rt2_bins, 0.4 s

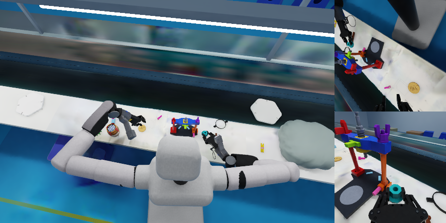R 353 -201 95, 83 49 -27, 51 -86 2, 28. L 364 233 244, 12 -48 -87, -37 79 -49, 27. Camera -113 34 1297, 47 3 -88, 2 -100 -2

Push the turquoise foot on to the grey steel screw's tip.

0 140 207 129 129 127 131 255 128 128 128 128 128 128 154
